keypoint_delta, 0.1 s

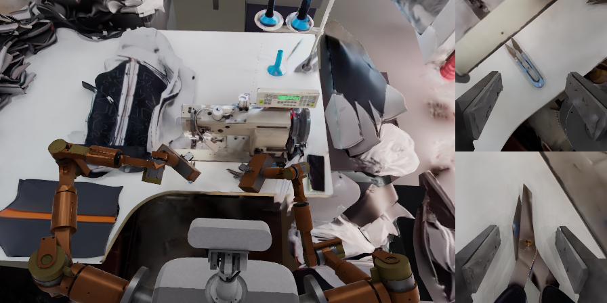R 71 1215 462, -59 76 29, 44 0 90, 41. L -135 1114 447, 21 95 25, 76 0 -65, 46. Camera 1235, 2 91 42, 100 -2 0

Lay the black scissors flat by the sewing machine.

R500502500502500504498500496 L498505497503500497497500503
